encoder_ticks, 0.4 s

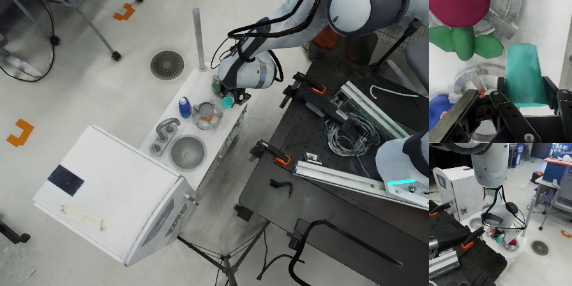R joints -20 78 13 -93 33 170 -137, 558 -38 71, 10 31 -95, -99 6 -8, 47. Camera 355 393 1060, 15 -24 -96, -84 -53 0
1821,2933,2197,989,2422,3979,491,47

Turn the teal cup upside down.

2099,2883,2004,930,2412,4017,648,7
